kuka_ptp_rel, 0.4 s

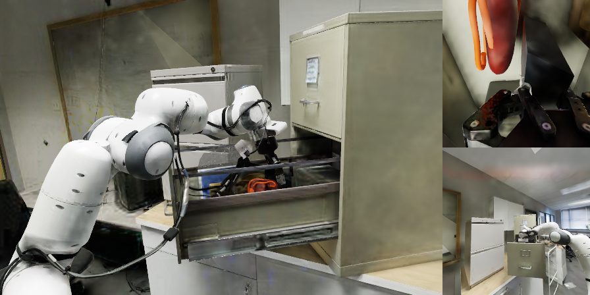R joints -24 27 19 -76 -25 115 50, 738 -187 269, 21 -26 -94, 78 63 0, 37. Camera -198 -579 634, 80 55 -23, 55 -83 -6

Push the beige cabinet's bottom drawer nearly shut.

PTP_REL {A1 0.71, A2 -2.98, A3 0.59, A4 5.10, A5 0.38, A6 -4.84, A7 -2.34}
GRIP(0.3)
